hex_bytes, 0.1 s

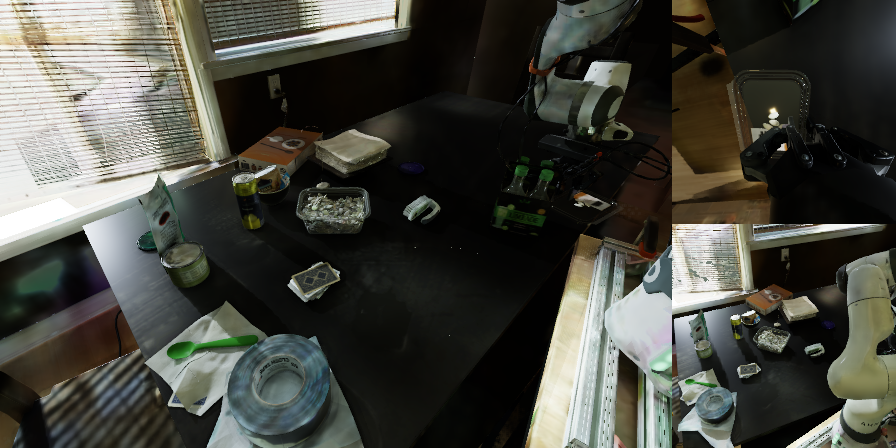R 645 515 802, 5 100 -6, -49 8 87, 28. Camera 530, -2 60 80, 100 3 0

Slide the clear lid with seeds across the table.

7FA7E07F8800800800AE6
